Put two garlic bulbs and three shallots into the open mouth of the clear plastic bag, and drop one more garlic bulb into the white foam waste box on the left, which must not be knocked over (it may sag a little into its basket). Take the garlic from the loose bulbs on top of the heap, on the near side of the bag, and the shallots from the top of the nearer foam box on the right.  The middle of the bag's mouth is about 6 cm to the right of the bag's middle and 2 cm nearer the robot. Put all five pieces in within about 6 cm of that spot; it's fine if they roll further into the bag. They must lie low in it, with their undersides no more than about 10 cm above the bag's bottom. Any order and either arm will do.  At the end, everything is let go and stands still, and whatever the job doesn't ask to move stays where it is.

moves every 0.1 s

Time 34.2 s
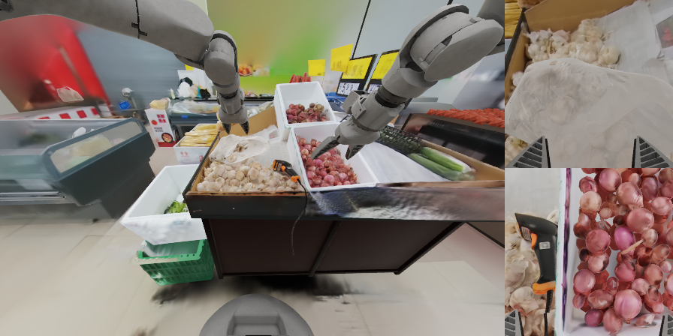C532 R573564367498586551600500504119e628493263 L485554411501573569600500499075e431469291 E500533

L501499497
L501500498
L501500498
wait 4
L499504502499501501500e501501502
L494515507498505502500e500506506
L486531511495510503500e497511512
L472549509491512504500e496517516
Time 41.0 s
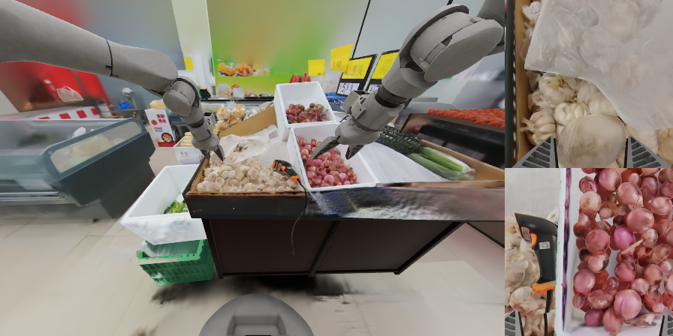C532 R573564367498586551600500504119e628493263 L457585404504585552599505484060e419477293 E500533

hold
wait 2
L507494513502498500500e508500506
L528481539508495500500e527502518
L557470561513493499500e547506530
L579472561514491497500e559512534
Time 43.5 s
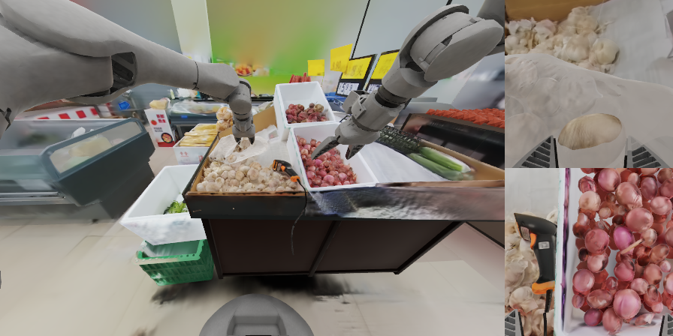C532 R573564367498586551600500504119e628493263 L492576434500573568600499501060e446487310 E500533

L497511510
L497513511
L497513511
L497510508
L498510504
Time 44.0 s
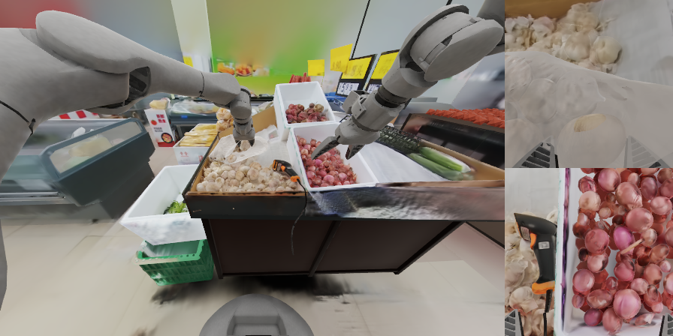C532 R573564367498586551600500504119e628493263 L492582438500574568600499501060e449491312 E500533

L498512502
L497508502501500501515
L498502502501500501515
L498499502501500501510
L497499502
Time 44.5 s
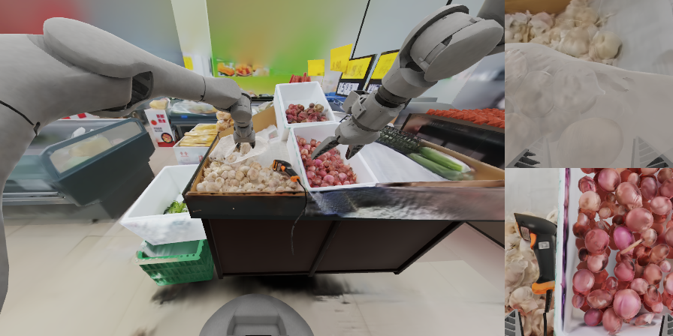C532 R573564367498586551600500504119e628493263 L492584438500573568600499501073e449492313 E500533

L497499502
L497499502
L497500502
L498495498
L499490493
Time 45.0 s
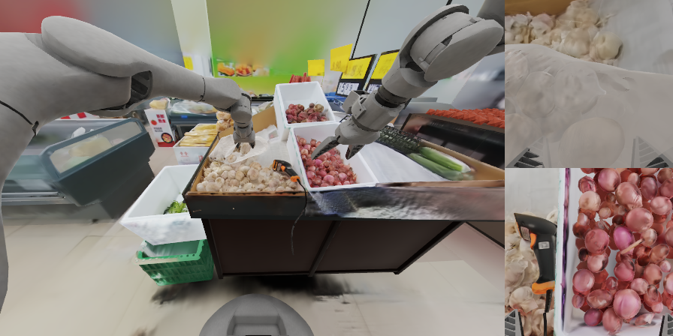C532 R573564367498586551600500504119e628493263 L492584437499573568600501501073e449491312 E500533

L499486492
L500486492
L501487492
L501487491500499499517
L501486491500499499517
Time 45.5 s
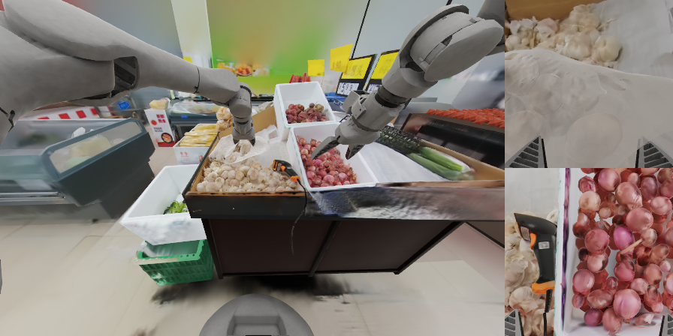C532 R573564367498586551600500504119e628493263 L491578433499573568600501501085e446487310 E500533

L501486491500500499509
L501486491
L500486490
L501491494
L501495498
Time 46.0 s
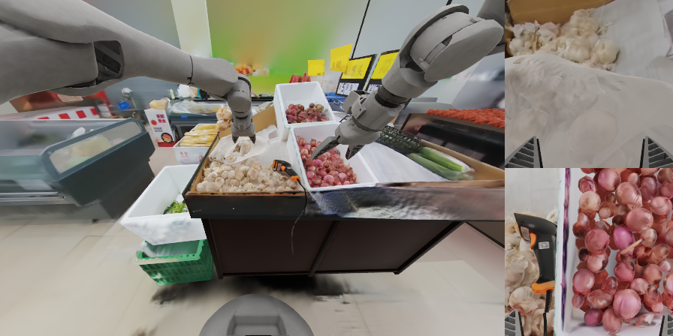C532 R573564367498586551600500504119e628493263 L491573430499573569600501501089e443483307 E500533

L501498499
hold
hold
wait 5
L492501497499500501500e496498498
L471504488497502504500e484492492
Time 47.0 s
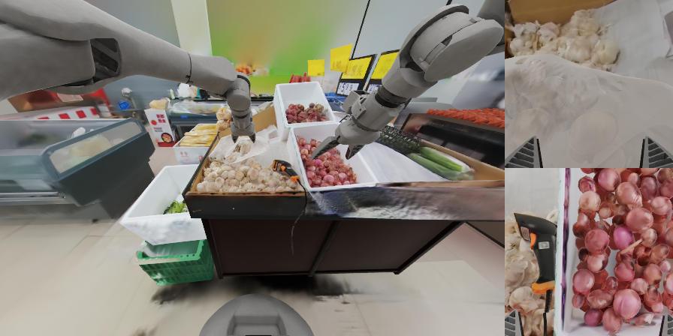C532 R573564367498586551600500504119e628493263 L491572429499573568600500501089e443483307 E500533

L445511472494504507500e467485482
L430516454492506507500e452482472
L428522435488508505500e443483463
L439528418485509502500e441488457
L457532408485510498500e444495455
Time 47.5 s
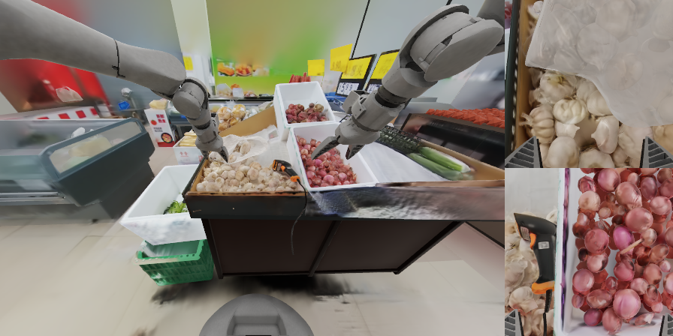C532 R573564367498586551600500504119e628493263 L457587397499586551599508487089e419476292 E500533

L478530409486510495500e451501457
L495522424489509495500e463505465
L502512452493506496500e477505478
L502504480497503498500e490503491
L499502495
